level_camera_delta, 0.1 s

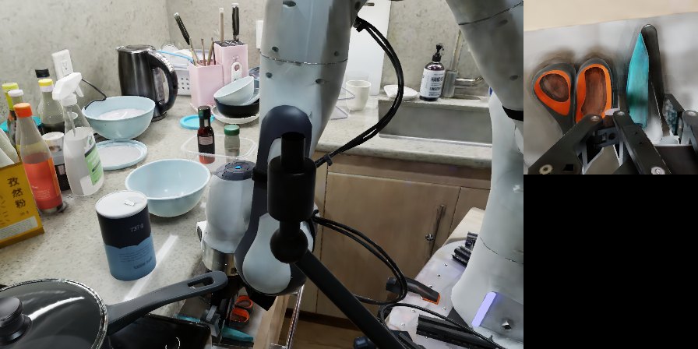R -79 627 547, -13 99 1, -33 -3 -94, 38. Camera 523, 0 48 88, 100 0 0

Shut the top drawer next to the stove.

R500498499500500500500
